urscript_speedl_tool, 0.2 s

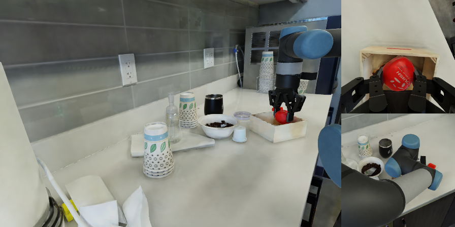R 402 261 680, 0 100 0, 33 0 -95, 44. Camera 328, -2 31 95, 100 7 0

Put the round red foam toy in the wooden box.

speedl(in_tool([-0.001, 0.001, 0.050, 0.00, 0.00, 0.00]), a=5)
rq_move(242)
